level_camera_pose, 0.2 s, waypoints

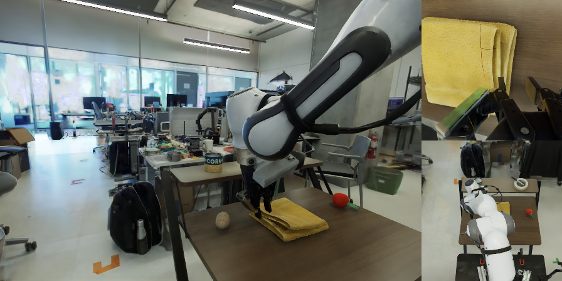R 160 300 553, 26 96 14, -83 30 -48, 35. Camera 357, 0 17 98, 100 -3 0
R540575388526596514417530452035

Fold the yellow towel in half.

R541574389527595515417531453036
